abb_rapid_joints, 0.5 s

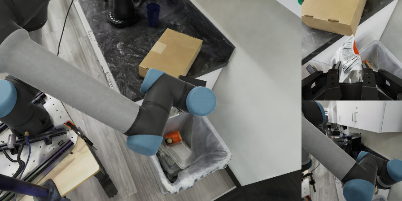R joints -236 -62 94 -108 -62 -100, 530 -335 125, 26 44 -86, 68 -71 -16, 35. Camera 207 -575 781, 31 41 -86, 80 -60 0
MoveAbsJ [-235.7,-61.7,94.0,-108.1,-62.4,-100.5], vmax, fine, tool0;
g_MoveTo 35.1;

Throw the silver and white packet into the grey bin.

MoveAbsJ [-239.0,-52.4,92.2,-128.2,-65.2,-97.8], vmax, fine, tool0;
g_MoveTo 0.2;
